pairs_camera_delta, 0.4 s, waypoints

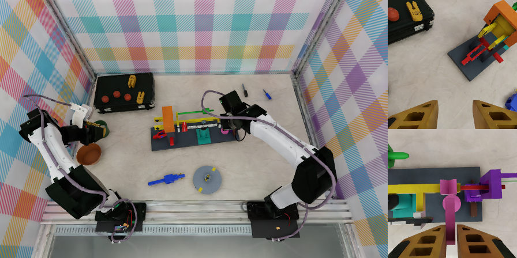R 148 -31 934, -5 -1 100, 99 -12 5, 8. L -349 -1 837, 55 -16 82, 82 30 -49, 29. Camera 960, -1 -50 -87

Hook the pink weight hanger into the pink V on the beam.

R: position x=-2 y=+1 z=+5 rotation rx=-0.8 ry=+0.0 rz=+0.1 grip=-8 | L: position x=+0 y=+0 z=+0 rotation rx=+0.1 ry=+0.1 rz=+0.0 grip=+1
